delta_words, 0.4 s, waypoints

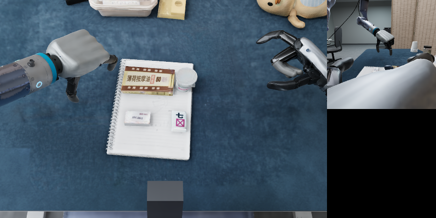R 212 542 380, -100 -2 -5, -5 1 100, 92, tips 18 64 140, 24 141 151, -9 77 97, -18 85 78, -40 99 85. L -151 603 381, 1 100 -1, 63 0 78, 91, tips -18 70 130, -9 150 142, 9 86 83, 29 82 78, 45 94 67. Camera 705, 1 89 46, 100 -1 0

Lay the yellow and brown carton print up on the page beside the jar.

R right 0 tipaway 0 open 6t500500500i500500500 L left 18 up 63 near 2 tipaway 1 cw 7 tipleft 1 open 7t500500500i500500500
